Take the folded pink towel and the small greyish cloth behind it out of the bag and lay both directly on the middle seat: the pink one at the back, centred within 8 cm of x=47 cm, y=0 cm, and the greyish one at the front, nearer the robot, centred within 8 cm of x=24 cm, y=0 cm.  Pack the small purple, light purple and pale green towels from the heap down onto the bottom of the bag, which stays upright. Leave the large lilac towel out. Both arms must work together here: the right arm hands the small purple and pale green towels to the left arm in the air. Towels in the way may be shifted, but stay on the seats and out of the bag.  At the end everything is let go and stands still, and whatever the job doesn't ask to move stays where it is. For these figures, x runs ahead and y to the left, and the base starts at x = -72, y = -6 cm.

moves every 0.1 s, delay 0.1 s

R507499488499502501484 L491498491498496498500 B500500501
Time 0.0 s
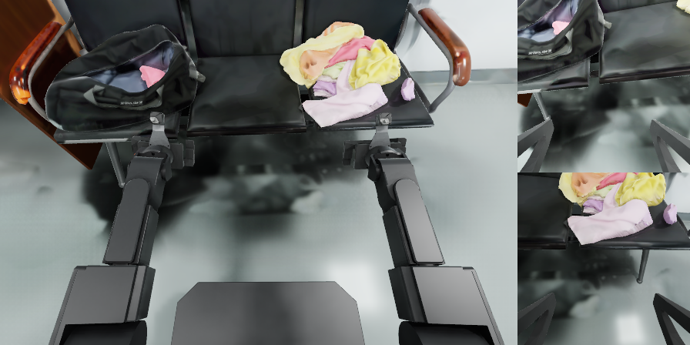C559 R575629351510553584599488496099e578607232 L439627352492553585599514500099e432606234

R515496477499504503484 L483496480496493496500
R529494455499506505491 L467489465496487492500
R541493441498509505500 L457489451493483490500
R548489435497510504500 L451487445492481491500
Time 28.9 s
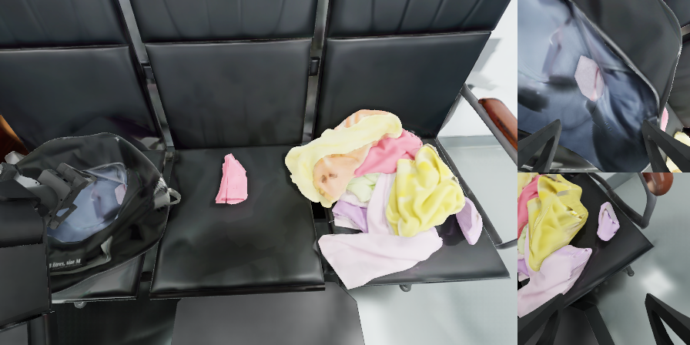C559 R631615250519573565586520452082e584568151 L392624308503583556559453566083e414597210

L513557517489499495500
L513547511491499495500
L510529503495499496500
L509516499497500497500
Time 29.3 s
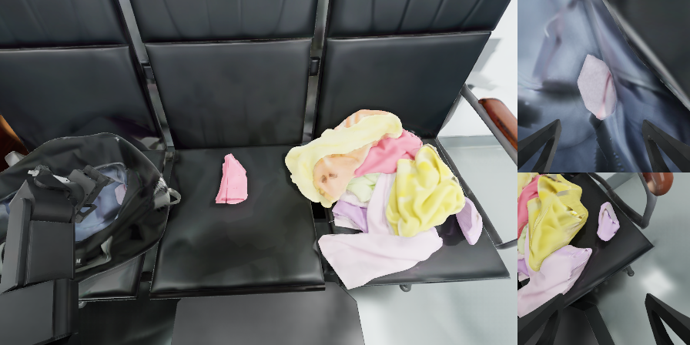C559 R631615250519573565586520452082e584568151 L392641315505588546556459572083e414598220

L507507497
L507505498
L507505498
L507505498
L507505498
L504504498
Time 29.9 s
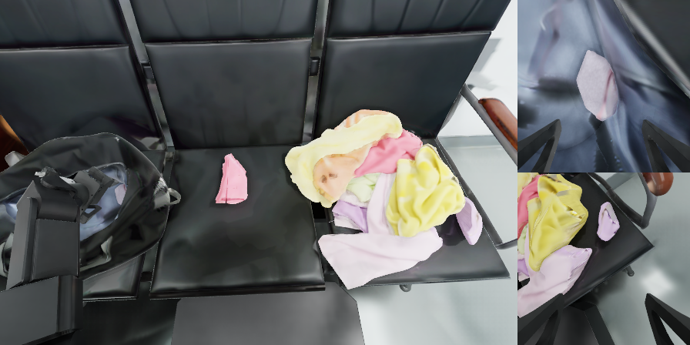C559 R631615250519573565586520452082e584568151 L394642316506589546555459573083e415598221

L501502498
L500502498
hold
L503515503499501497500
L506529507498501494500
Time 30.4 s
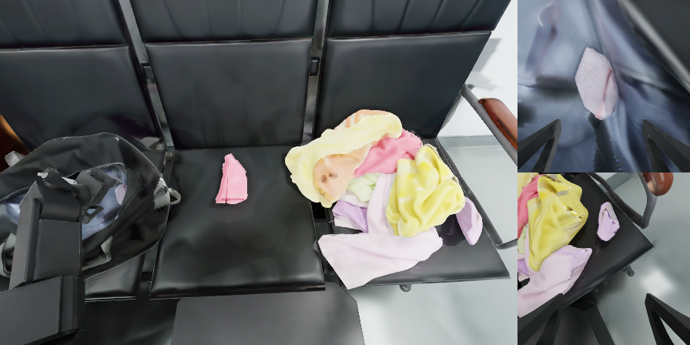C559 R631615250519573565586520452082e584568151 L394644316507589545556459572083e415598222

L508538509497500493500
L510537514499500494500
L510533513499500496500
L510530510
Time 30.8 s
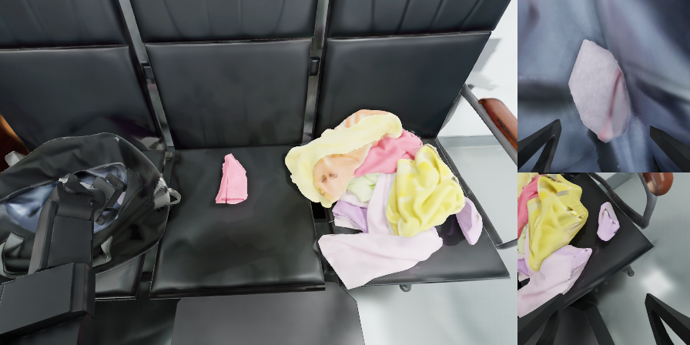C559 R631615250519573565586520452082e584568151 L397657319513589544554457572083e417599226

L507516507499500499460
L504505504500500499460
L500497505501500500460
L498497505501499500460
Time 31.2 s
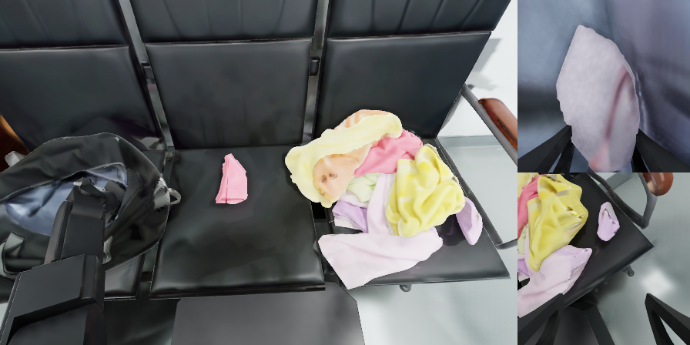C559 R631615250519573565586520452082e584568151 L399664320514590542554457573041e418599230

L499497505501500499467
L499497504501500499481
L498497503501499500484
L498498502501499500484
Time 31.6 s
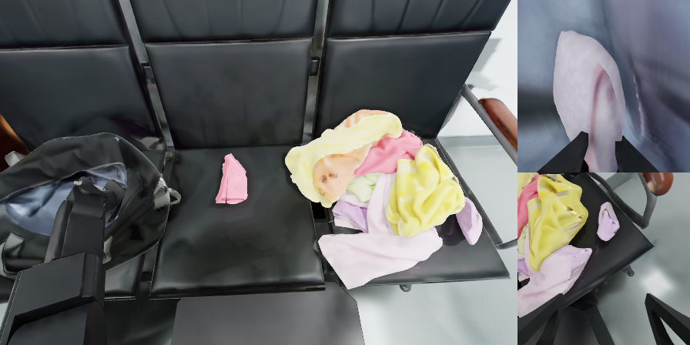C559 R631615250519573565586520452082e584568151 L399663321514589543554457573016e418599230

L499497502501500500484
L499498502
L499498501
L499498501
L499498501
hold
L495487496
L492475491
L485453484
L476442472
L470432470505500506490
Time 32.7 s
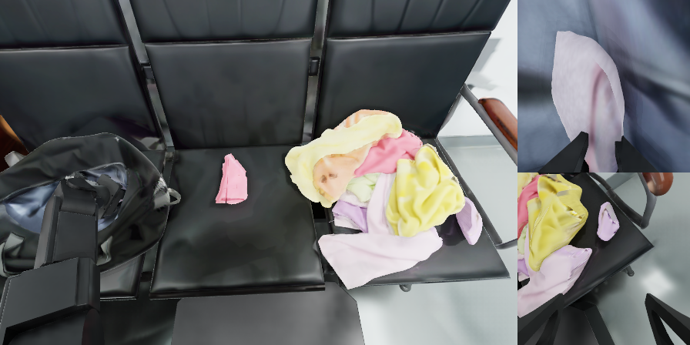C559 R631615250519573565586520452082e584568151 L400652318518589542552455573016e417599226

L473426475510500508490
L487428475513501508490
L495431474515502508490
L514447474513506507490e495492458
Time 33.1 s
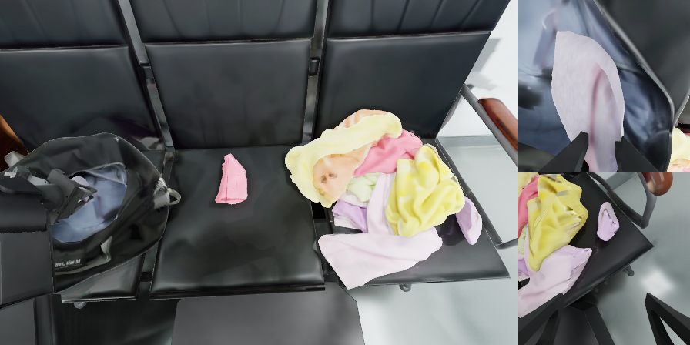C559 R631615250519573565586520452082e584568151 L393629310513585551554451568016e413597214

L530462476510509507490e498492461
L547482476504514507490
L556490480503516505490
L568499481502518504490
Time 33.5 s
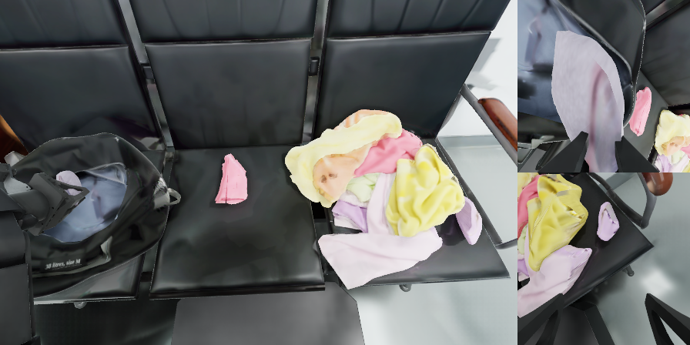C559 R631615250519573565586520452082e584568151 L402612302513578561564446555016e413595201

L575506478500518503490
L579508478500519502490e510499481
L577506479501519502490e507499486
L573507478499519502490
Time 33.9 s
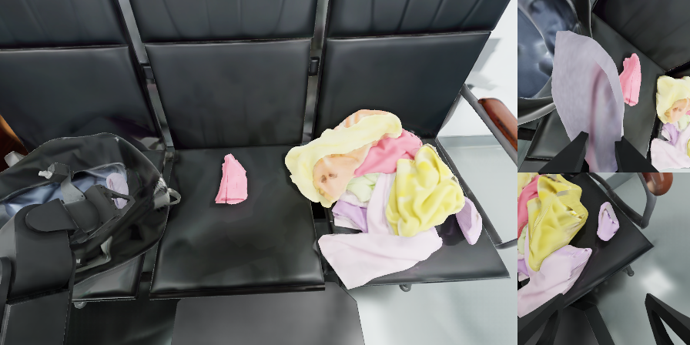C559 R631615250519573565586520452082e584568151 L432613297524577559580450533016e418596194

L572508478499518501490
L566513480498516500490
L561518480496514499490
R503507507 L555529481494512500490
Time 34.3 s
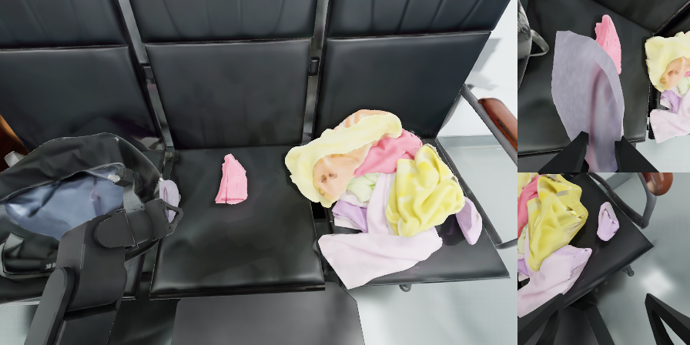C559 R631615250519573565586520452082e585568152 L457616291534579552588454513016e422597194

R507514515 L555539481492511500490
R514528530 L544557483488507500490
R517537542 L536566486485505499490
R519544546500499500500 L524574489483502500490
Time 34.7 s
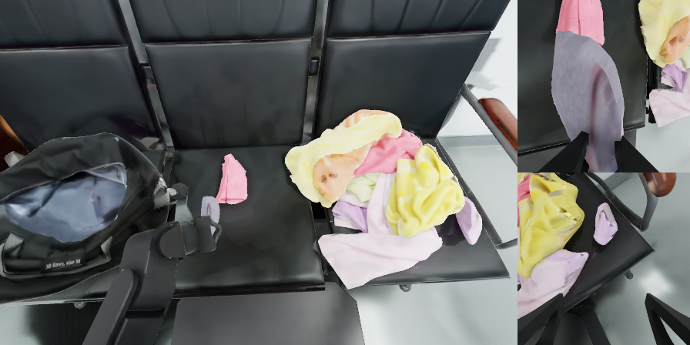C559 R635621257520573565586519452082e589572158 L476632286540583539589455507016e429600196

R520546544 L520573493484501501490
R519547542 L515561493487500500490
R520546542 L512549493490500500490
R516537531499500500500 L506537494494500500490
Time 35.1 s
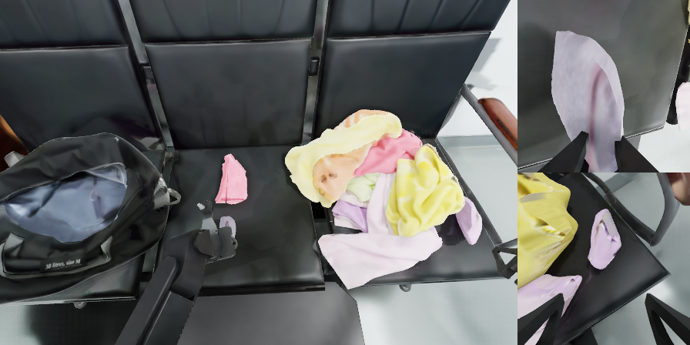C559 R642635272520572566586519453082e597582173 L481654285540588525589456513016e434603201

R512529522 L505530496
R505517509 L503518496
R501508504 L503508496
R499501502 L504501500
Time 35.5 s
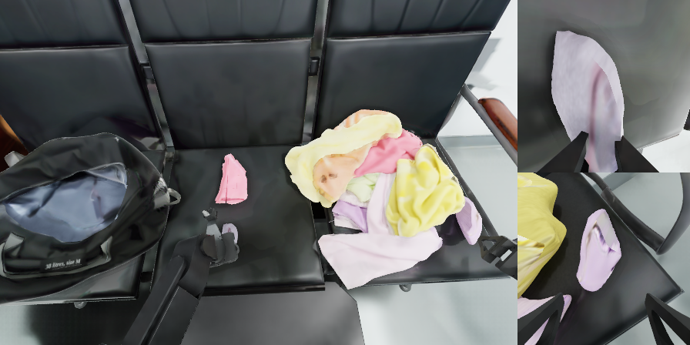C559 R647646281521573565586518452082e602586185 L482665283539590520589457515016e435604203

R499500503 L505500500
R499500503 L504500500
R499500503 L505500500
R499500502 L503501499
R500499502 L502501499
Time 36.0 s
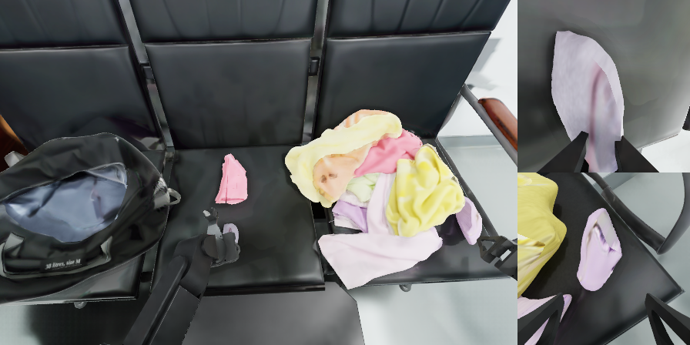C559 R646646282520573565586518453082e602586185 L482665283540589520589457515016e435604204

R500499502
hold
hold
hold
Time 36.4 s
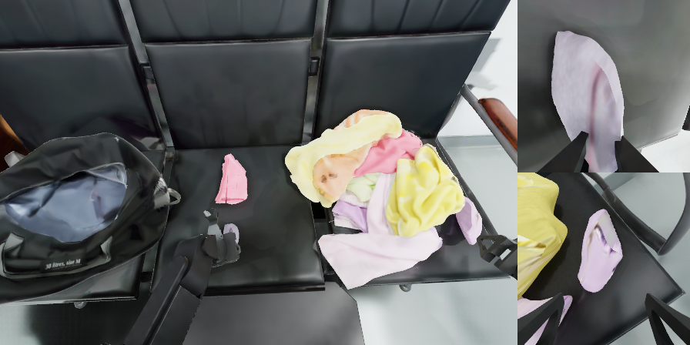C559 R646646282520573565586518453082e602586186 L483665283540589520589457515016e435604204

hold
R502507507
R503514514
R504523522
R505528524
R506529520
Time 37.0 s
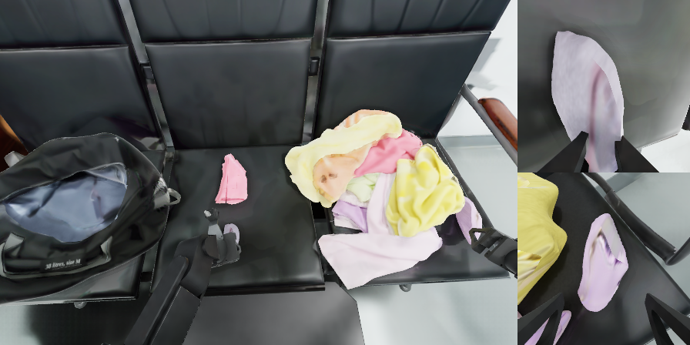C559 R647651289521572567587518454082e603588193 L483665283540589520589457515016e435604204

R507527515
R507524510
R505522509
R503514504498500501460 L500500500500500500540
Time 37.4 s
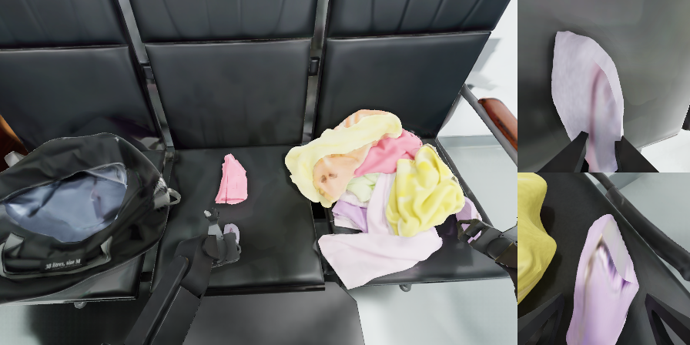C559 R649660297521572566587518454082e606590204 L483665283540589520589457515016e436604204

R502507499498500501460 L499500500500500500540
R502502496499500500460 L499500500500500500535
R500501497500500500460 L499500500500500501515
R498503497499500501460
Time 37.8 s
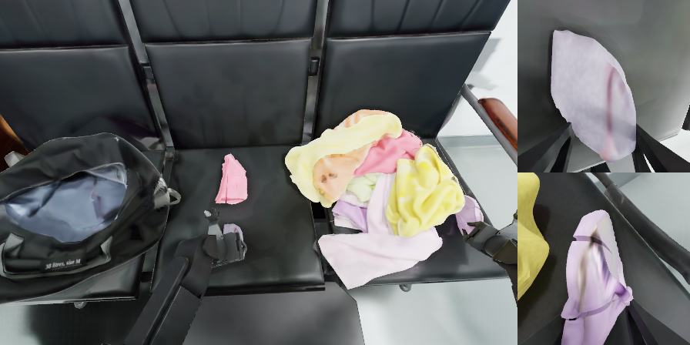C559 R650661298520573566587518454040e607590207 L483665283540589520589457515055e436604204

R498503497499500501460
R499503497500501501460
R499503497
R499503497
R499503497
R499502498
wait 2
R496490493 L495487498
R492481485 L489475495
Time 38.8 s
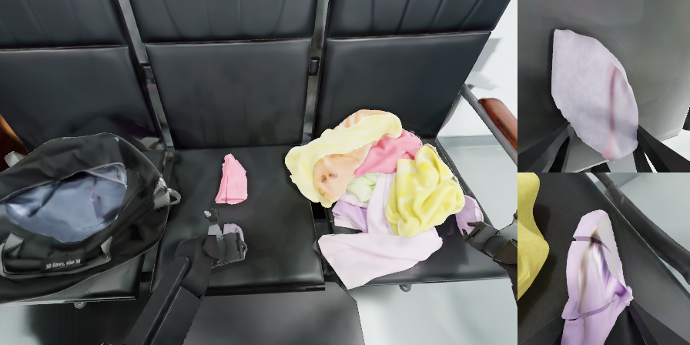C559 R650661298520573565587518453040e607590206 L483665283540590520589457515056e435604203

R487470479 L481452497503500500540
R482466479 L472440493502500500540
R482449489503499499490 L469432504502500501529
R483436497503498499490 L474429517504499502510
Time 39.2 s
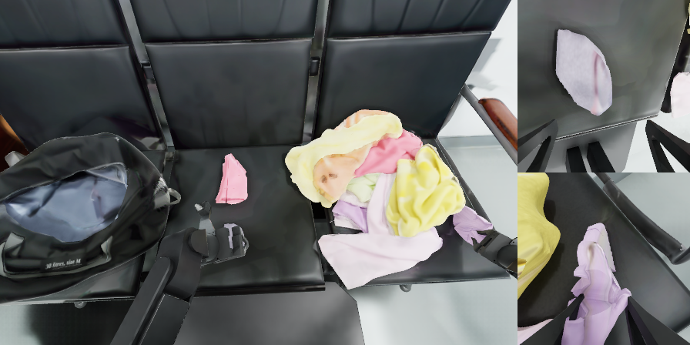C559 R647652289520576562586517452040e604589195 L479647281542589517588456516093e432602201

R483423504505498498490 L484429526507501500500
R483417506505498497490 L486429533511504499500e467495542
R477419507505497498490 L485443530514507498500e456489537
R475422507505496498490 L488456523516513498500
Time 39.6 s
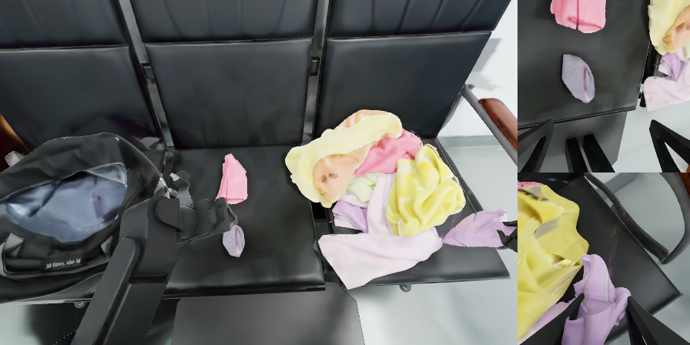C559 R641627288519576562586517452040e602586186 L474622289545587522587452511098e425602209

R467430508505492497490 L493471518516513495500
R462437509506488497490 L494477520518513494500e463482509
R454450510506485497490 L488484522520513495500e457477508
R453457511506483496490 L488490520522517496500
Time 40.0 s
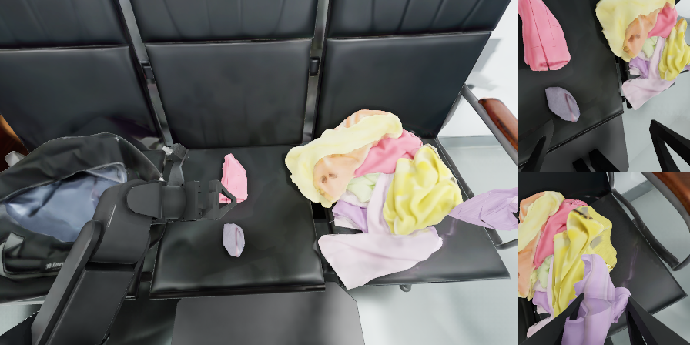C559 R628605291512573567590520462040e602585184 L476609296560573532580444479098e413597215

R443469513505479497490 L492496519520517493500
R436478515505476497490 L489498522519516493500
R428486516506472497490 L486498525519515494500
R426488517507471497490 L488497525520515494500
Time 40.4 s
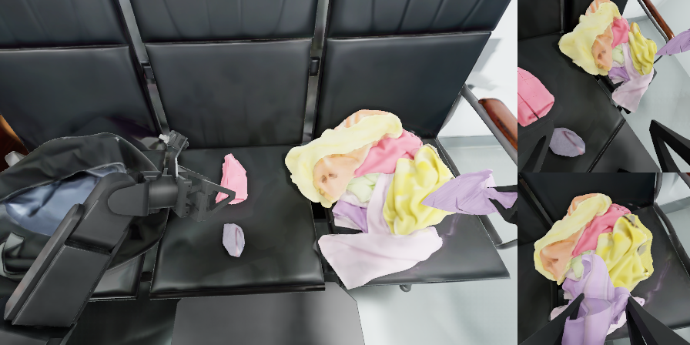C559 R606596295494568573598519490040e603585186 L479603302579552533560448439098e403591219

R424491517507471498490 L490498524520515493500
R423488521508470499490 L490498524519515493500
R424488521508470498490 L491499524518516494500
R425488520508471498490 L492499525519516494500
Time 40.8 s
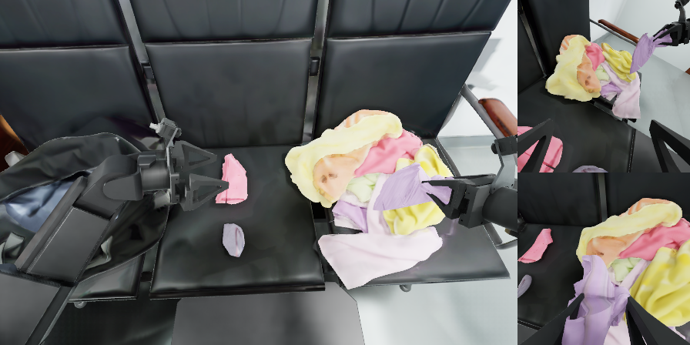C559 R577595301466563569594517531040e606586194 L479598309592529524533468412098e401588231

R426491519507471498490 L494497527519515492500
R427492519507471498490 L498495527518515490500
R430495519507472497490 L499493524513511490500
R430496518506472498490 L497491524509506491500
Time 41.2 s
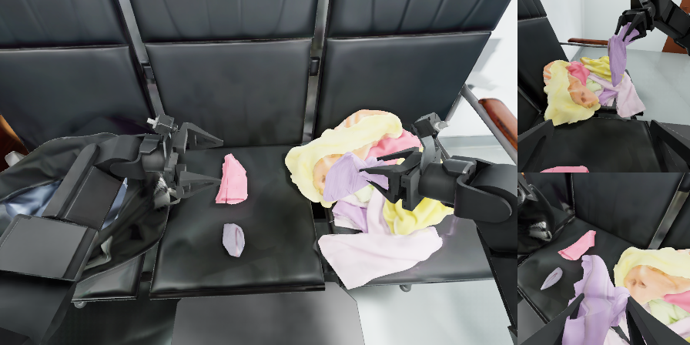C559 R547592307440557556573510568040e607590214 L479596314599516504505494400098e406588247

R428496518505472499490 L494496514504501496500
R426496519505473500490 L493493507
R438496515504478501490 L493503500
R454497512503484500490 L492501500e483488501
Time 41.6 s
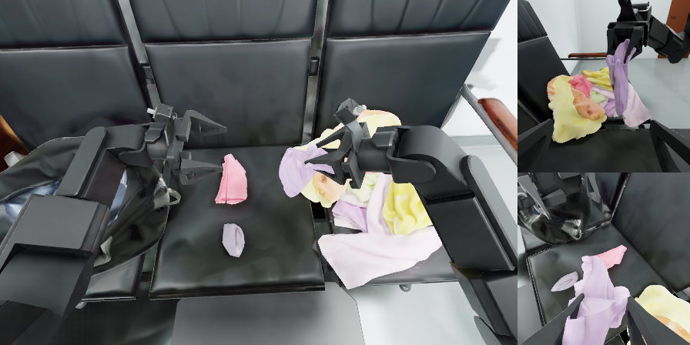C559 R523591312426556537546502589040e603592237 L480594319600508501501500400098e410588254

R477499506501492500490 L491501500e483488501
R489497503 L490502498501501504500
R496496499 L496496503
R496496499 L499497503
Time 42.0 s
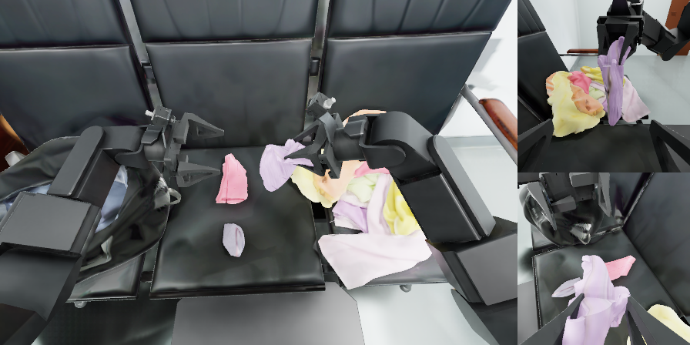C559 R513592316422556528534501594040e598592248 L478595318599511501501499400098e406586254

R495495499 L500498502
R496496499
R496496499
R497496500
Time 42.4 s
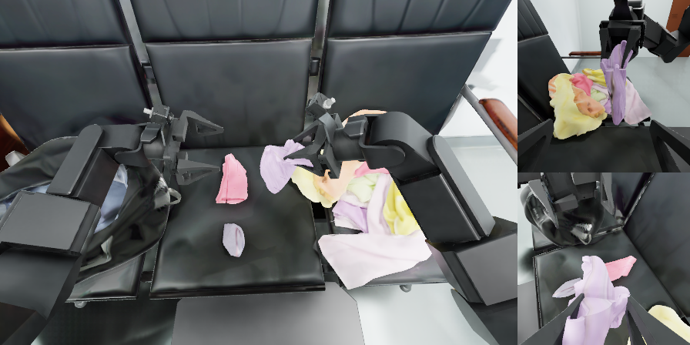C559 R513592315422556527534501594040e598592248 L479594319600509502502500400098e406586254

R497497500
R498498500
hold
hold
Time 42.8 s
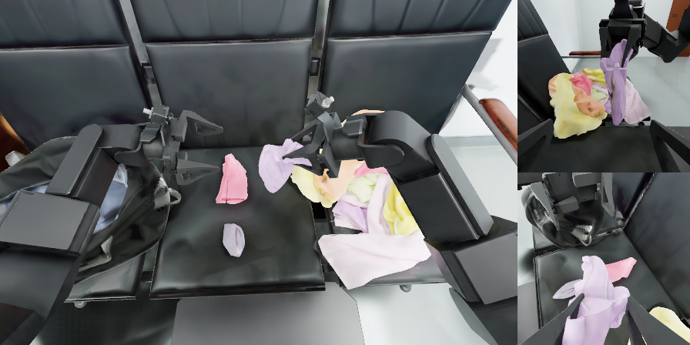C559 R512591315422556527533501594040e597592249 L478594319600510502502500400098e406585254

hold
L509504496
L518508493
L537514483
L553522475498501497500e518517489
L557519474498502496500e518514492
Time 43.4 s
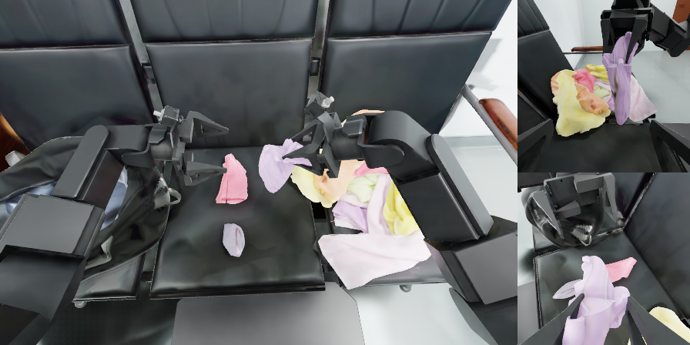C559 R512591315422556527533501594040e597592249 L485597319599512505505502400098e408587253

L546515476498505499500
L541505490499501497500
L543504493498501497500
L540505490498502498500e519507505
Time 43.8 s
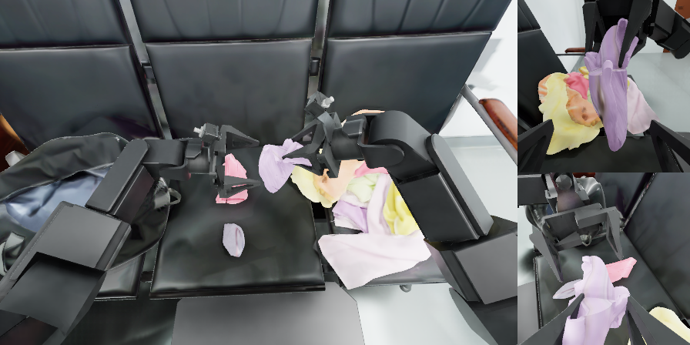C559 R512591315422556527533501594040e597592249 L500602315599512503503502400098e414591253

L535506491498501498500e515505505
L521504492499502499460
L513498496499501498460
L509498497499501498460
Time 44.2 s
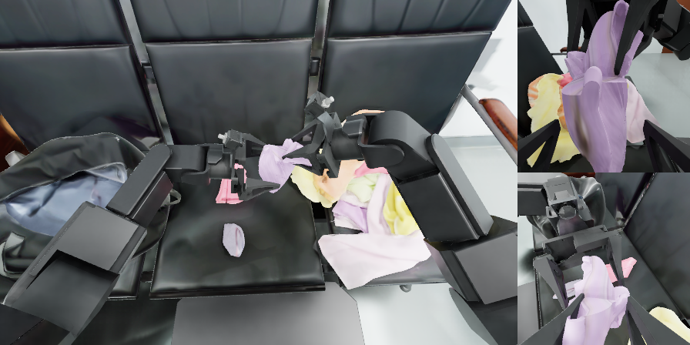C559 R512591315422556527533501594040e597592249 L509604313599512503503501400075e418592254

L508498497499501498460
L508497498499501498460
L508498498499501498466
L508498498499500498468
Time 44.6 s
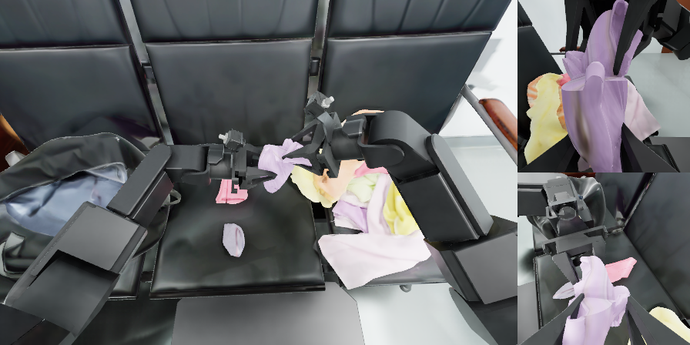C559 R512591315422556527533501594040e597592249 L509604313599512502502501400032e418592254

L507498499500500498468
L505498498500501498468
L505497497
L504498498
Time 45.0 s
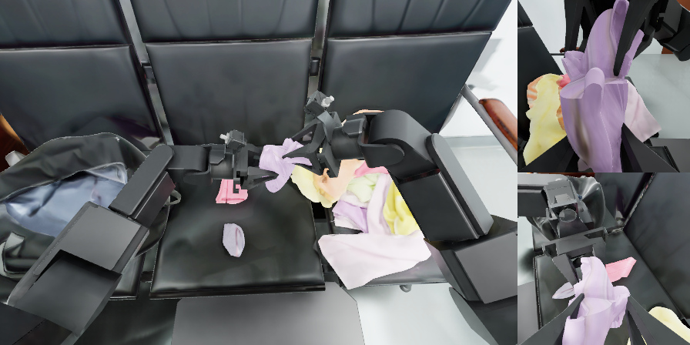C559 R512591316422556527533500594040e597592249 L510604313599512502502500400032e419593254

L504498498
L504498498
L504498498
L503498498
L503498498
L503498498
R500501499500500500532 L503498499
R500501499500500500532 L503498499
R500500499500500500529 L503498499
R500501499500500500510 L497501500
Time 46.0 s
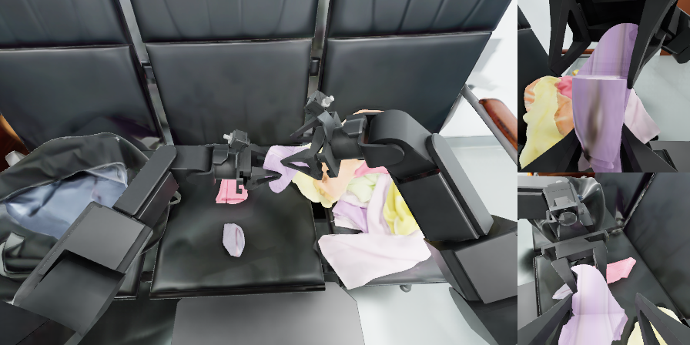C559 R512591316422556527533500594066e597592249 L512604313599510501501500400032e420593255

L495502501
L495502501
L496502501
L497501501
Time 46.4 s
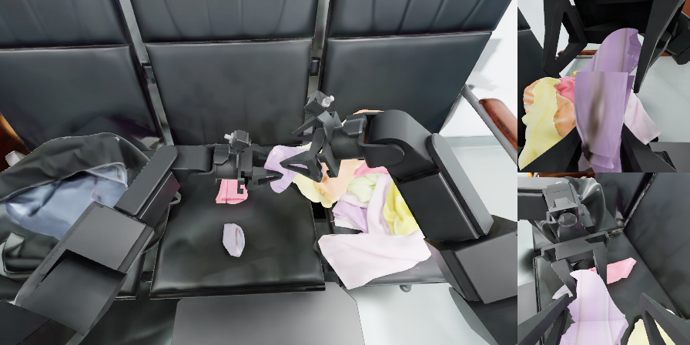C559 R512591316422556527533500594071e597592249 L512603313600510501501500400032e421593255

R511493496 L485496501
R522484492 L472491501
R543489491499501493489 L448486501501499504490
R562502492497503485489 L432480504501498505490
